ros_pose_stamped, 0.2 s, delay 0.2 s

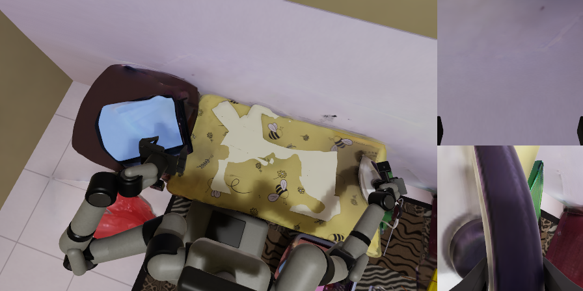R 496 -576 108, 46 -30 -84, 40 -77 50, 32. L 275 264 465, 78 4 -62, -3 100 2, 89. Camera 119 58 1181, 27 9 -96, 33 -94 0
right_pose: {position: {x: 0.4960, y: -0.5756, z: 0.1076}, orientation: {x: 0.922, y: 0.259, z: 0.187, w: 0.218}}
right_gripper: {position: 0.0324}
left_pose: {position: {x: 0.2748, y: 0.2642, z: 0.4645}, orientation: {x: -0.011, y: 0.901, z: 0.015, w: 0.433}}
left_gripper: {position: 0.0890}

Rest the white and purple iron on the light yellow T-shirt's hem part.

right_pose: {position: {x: 0.4984, y: -0.5731, z: 0.1079}, orientation: {x: 0.920, y: 0.268, z: 0.186, w: 0.216}}
right_gripper: {position: 0.0000}
